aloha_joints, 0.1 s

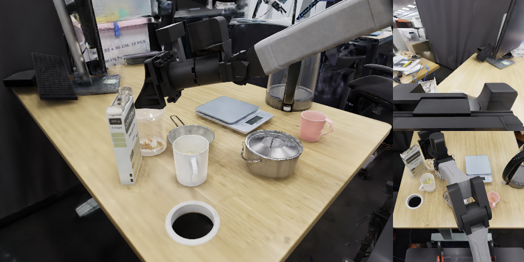R joints 21 132 103 16 -13 -3, 608 271 129, 81 55 -22, 56 -83 0, 48. Camera 131 534 348, 65 -58 -49, -67 -74 -2
[0.366, 2.311, 1.797, 0.280, -0.224, -0.052, 0.64]

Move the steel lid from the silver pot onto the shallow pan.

[0.365, 2.297, 1.800, 0.265, -0.226, -0.049, 0.62]
